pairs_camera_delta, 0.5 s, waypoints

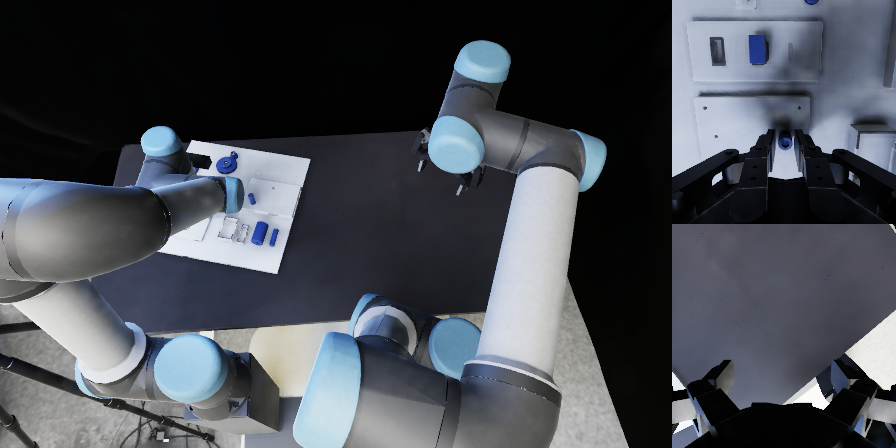R 216 -93 852, 0 50 87, 77 56 -32, 85. L -373 -34 1128, 0 49 87, 98 17 -10, 19. Camera 1007, 0 -50 -87

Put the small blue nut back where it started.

R: position x=+0 y=+0 z=+0 grip=+1 | L: position x=+0 y=-6 z=-8 grip=-19
